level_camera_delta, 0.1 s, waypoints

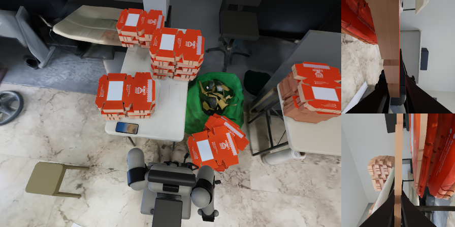R 339 1421 147, 18 -10 98, -10 99 12, 6. L 244 1408 153, 99 13 -5, 13 -99 -7, 19. Camera 1244, 2 91 41, 100 -2 0

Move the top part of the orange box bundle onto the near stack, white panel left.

R500500500500499499494 L499500502500499499481
